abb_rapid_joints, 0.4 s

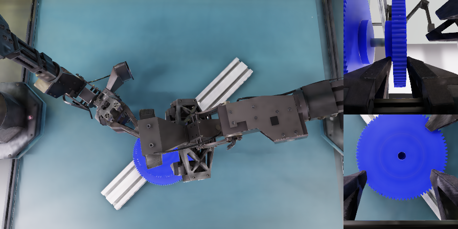R joints 11 12 8 2 43 0, -86 17 157, -8 45 -89, 99 16 -1, 69. L joints 19 27 57 -123 82 85, -49 88 99, -58 -82 0, 0 0 100, 14. Camera -164 0 787, 23 3 -97, 1 -100 -3
T_ROB_R: MoveAbsJ [10.7,11.8,8.0,1.9,43.5,-0.4], vmax, fine, tool0;
T_ROB_R: g_MoveTo 68.8;
T_ROB_L: MoveAbsJ [18.8,27.1,56.6,-123.2,82.5,84.8], vmax, fine, tool0;
T_ROB_L: g_MoveTo 14.1;

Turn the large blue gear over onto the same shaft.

T_ROB_R: g_MoveTo 70.2;
T_ROB_L: MoveAbsJ [18.5,26.9,56.7,-123.6,83.0,85.1], vmax, fine, tool0;
T_ROB_L: g_MoveTo 0.0;
